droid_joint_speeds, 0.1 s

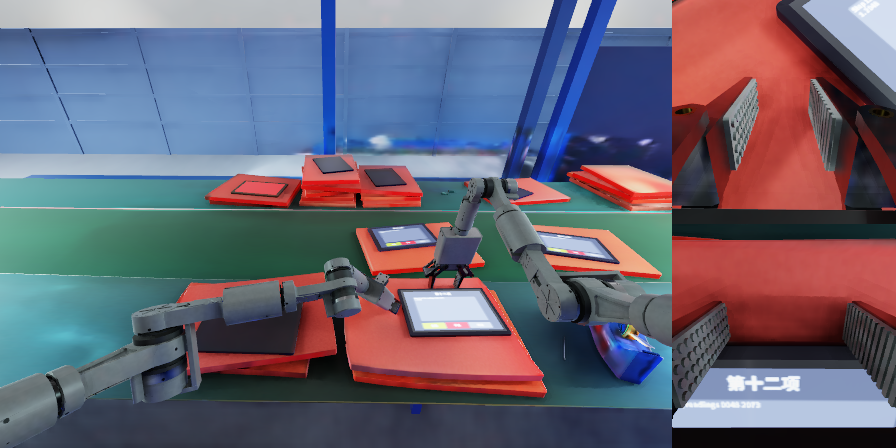R joints -35 85 111 -51 6 100 -2, 706 -314 59, 11 1 -99, 2 -100 -1, 66. L joints 14 109 -31 -51 -34 58 -45, 626 -134 66, 50 -41 -76, -63 -78 0, 31. Torso joints 77. Base. Camera 52 -2 638, 87 0 -50, 0 -100 0

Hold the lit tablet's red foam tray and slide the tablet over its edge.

[-0.37, 0.12, -0.01, -0.92, 0.03, 0.53, 0.21, 0.18, 0.00, 0.00, 0.00, 0.00, 0.00, 0.00, 0.00, 0.61, 0.000, 0.000, 0.000, 0.00]
